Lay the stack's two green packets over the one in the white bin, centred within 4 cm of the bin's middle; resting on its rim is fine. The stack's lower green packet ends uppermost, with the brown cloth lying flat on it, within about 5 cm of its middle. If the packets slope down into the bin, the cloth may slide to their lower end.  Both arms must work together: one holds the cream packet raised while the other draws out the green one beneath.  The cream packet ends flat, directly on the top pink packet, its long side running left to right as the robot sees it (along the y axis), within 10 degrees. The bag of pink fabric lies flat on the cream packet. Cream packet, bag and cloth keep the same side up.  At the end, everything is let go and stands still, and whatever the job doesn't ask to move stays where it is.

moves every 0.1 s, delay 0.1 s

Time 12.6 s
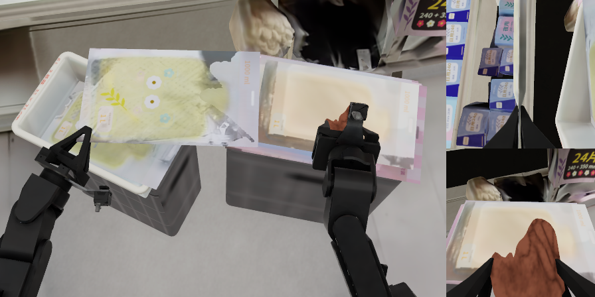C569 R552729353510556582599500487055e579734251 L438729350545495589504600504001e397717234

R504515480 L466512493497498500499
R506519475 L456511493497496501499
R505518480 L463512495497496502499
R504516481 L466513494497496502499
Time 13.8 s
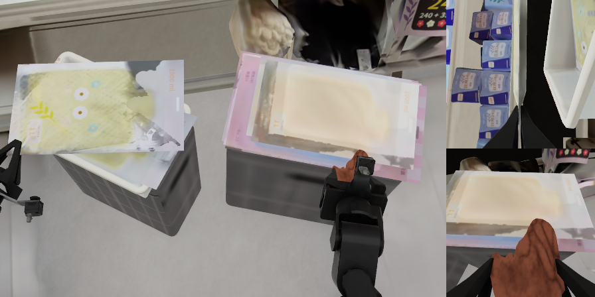C569 R556740334511555583599499487055e584737230 L404737346538497592501600502001e390710231

R505515479 L497532501497498499499
R505518480496500500500 L497533499496498500499
R504513486 L499524497
R504510488e499500484 L501521498
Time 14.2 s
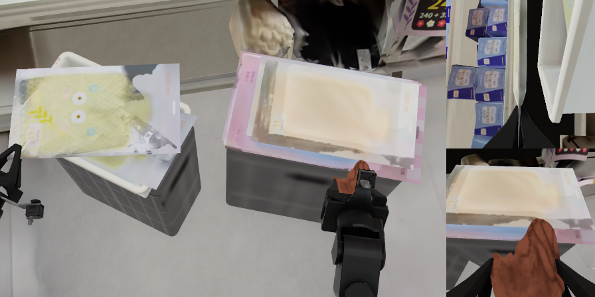C569 R556742329510555583599499488055e585737224 L402744346537497593502600503001e393713233

R503511487e498501483 L503519498
R504512485498501502500 L503519499
R502511487 L502520498
R502511488497501501500 L502519498
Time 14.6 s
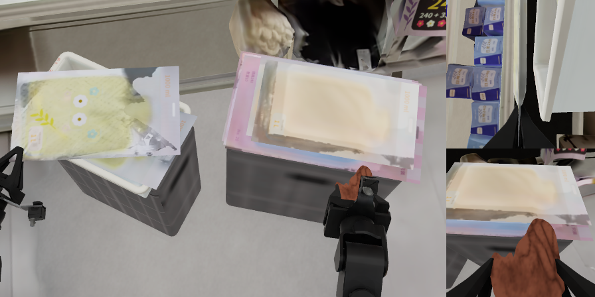C569 R557743327510555583599499488055e586737221 L402747347537496593502600503001e395715235

R502511488 L503519498
R502510488 L504517498
R502510489 L504515498
R502508492 L504512498
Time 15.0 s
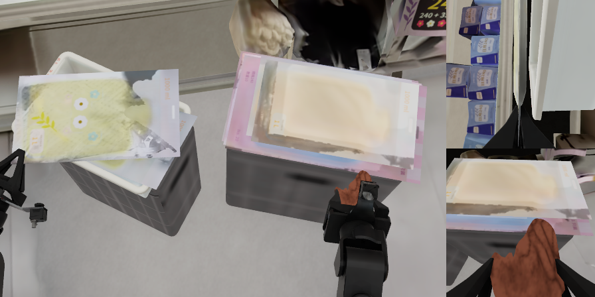C569 R557744325510556583599500488055e585737219 L402750346537497593502600503001e396715236

R502507493 L504510499498501499525
R502507493 L504509499498501499525
R502508493 L503511498498500500517
R502508493 L502513496
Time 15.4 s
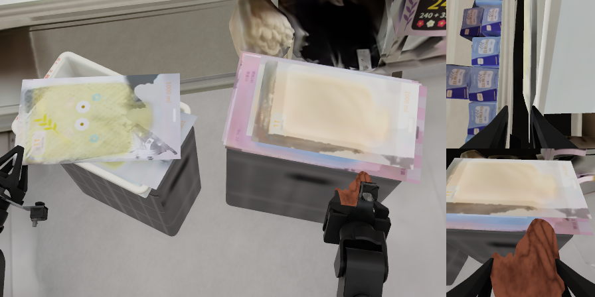C569 R557744324510556582599500488055e585737219 L402749347537496593502600504023e397716237

R502506495 L501511496
R501503498 L501506497
L501503498
L501502499
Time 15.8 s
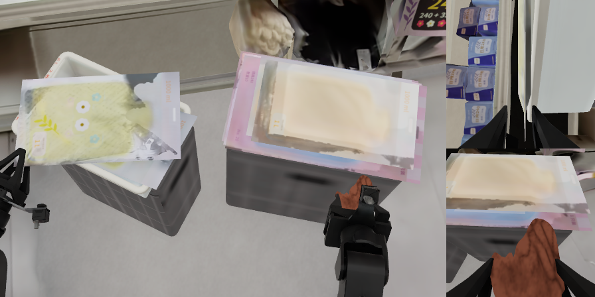C569 R558746323510557582599500488055e585737217 L402752347537497593502600502024e397716236

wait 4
L499500497
L498500494
L494500485
L490499477
L494496472500500500511
L497489472501500501511
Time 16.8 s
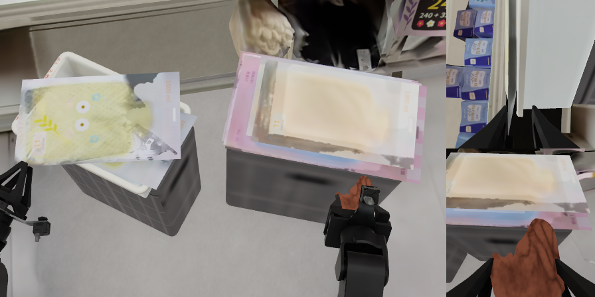C569 R558746323510557582599500487055e585736217 L403755341538499593503600500024e397717233

L514486479503502501506
L528487487503503500500
L535488492503503500500
L538491492502504500500
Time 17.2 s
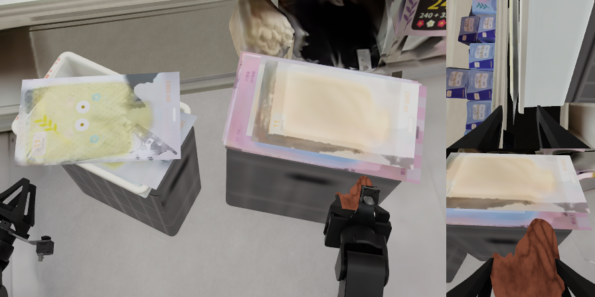C569 R558746323510557582599500487055e585736217 L405755332537500593502600500034e395715223

L543496490501504499500
L544496490501504499500
L533494493501504498500
L531493494502503498500
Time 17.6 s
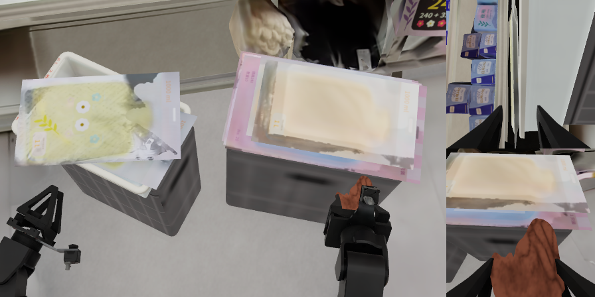C569 R558746323510557582599500487055e585736217 L421754328541500591501600500034e397717219

L533494494502502500500
L542496491501504499500
L533495492501503498500
L530494493501502498500
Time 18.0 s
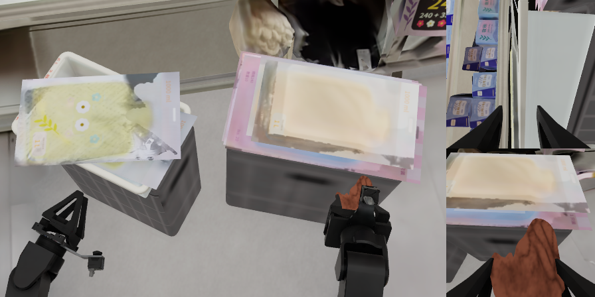C569 R558746323510557582599500487055e585736217 L433755326543499590500600501034e400719217

L533495492501502499500
L541495490501504498500
L532495492501503498500
L530494494501502499500
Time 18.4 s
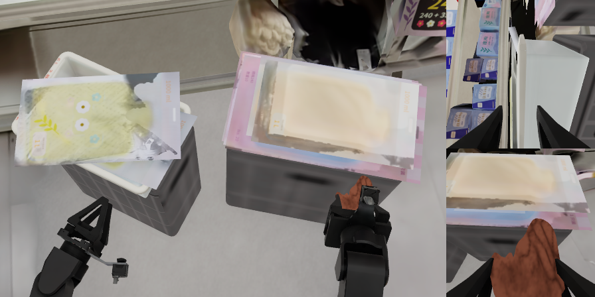C569 R558746323510557582599500487055e585736217 L444755323545500589500600500034e402721215

L533495494501502500500
L542494492501504498500
L531494493501503498500
L528494495
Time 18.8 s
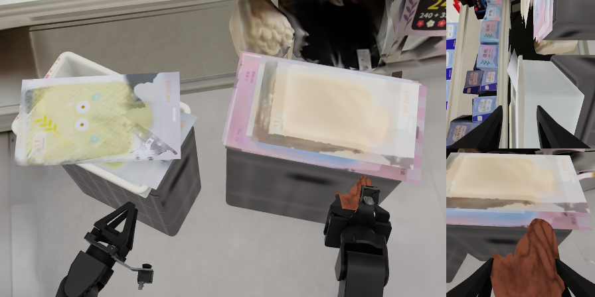C569 R558746323510557582599500487055e585736217 L458755321549500587500600500034e407725215

L532495497501502499500
L542495497500503498500
L531492499501502498500
L527490505502502498500
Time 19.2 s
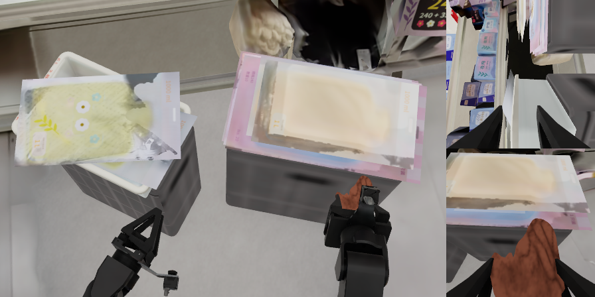C569 R558746323510557582599500487055e585736217 L470757318551501586500600498034e412728215

L530492512
L538491515502502498500
L525492509502502498500
L518497514501502500482
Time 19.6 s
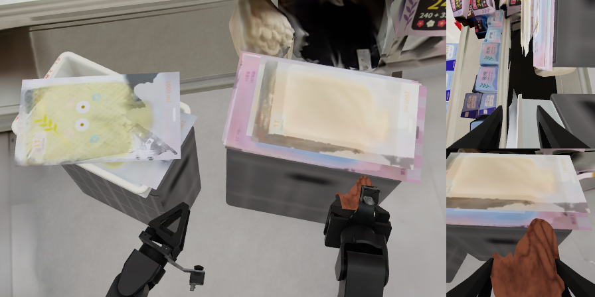C569 R558746323510557582599500487055e585736217 L483755321553499585501600500034e419732219

L519502521500501501482
L526499529501501500491
L519497520
L515501519
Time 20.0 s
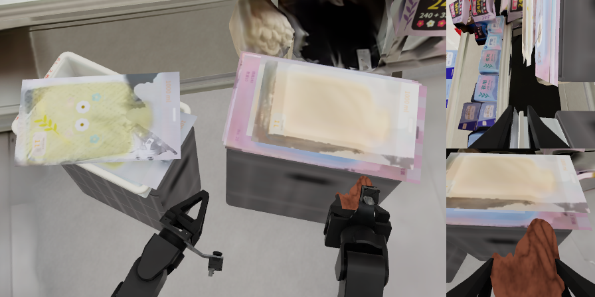C569 R558746323510557582599500487055e585736217 L492755328555498584501600501015e425734227

L516504524499501501500
L524503529
L518496525
L516500522
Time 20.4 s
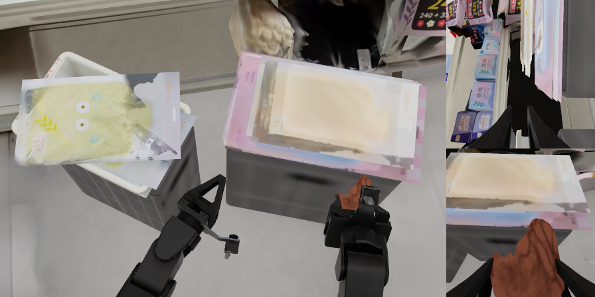C569 R558746323510557582599500487055e585736217 L499756336556500583501600500015e430736234

L515505522500501501500
L517505521
L513499521
L508500514
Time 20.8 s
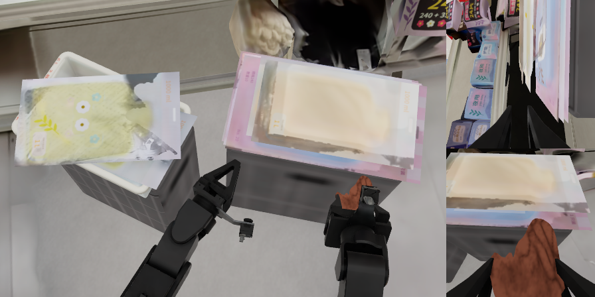C569 R558746323510557582599500487055e585736217 L507756345557499582501600500015e437736244

L506503510
L505503510
L505500511
L504498510
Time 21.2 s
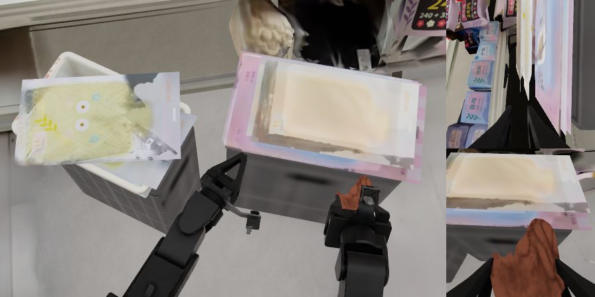C569 R558746323510557582599500487055e585736217 L510758348557500582501600500015e440736248

L504499508
L504500507
L504500508
L503499508
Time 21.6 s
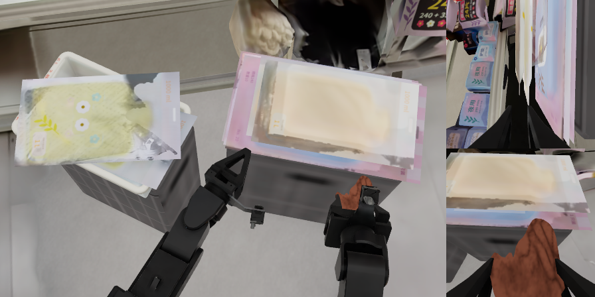C569 R558746323510557582599500487055e585736217 L511758351557500582501600500015e442736250

L501499505
L500498503
L499498502
L499498502
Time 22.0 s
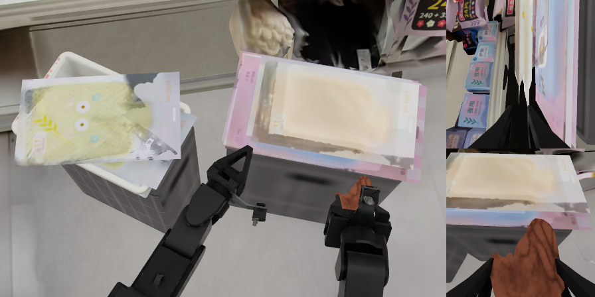C569 R558746323510557582599500487055e585736217 L512758352557500582501600500015e443735252

L499498502
L499498502
L499499502
hold
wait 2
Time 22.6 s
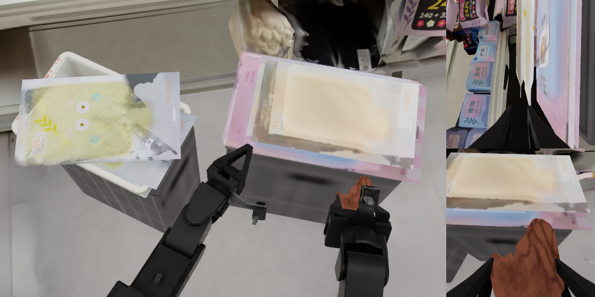C569 R558746323510557582599500487055e585736217 L512758352557499582501600500015e443735253

hold
L501500502
L503500505
L508499511500501500500
L513499515
L514499517
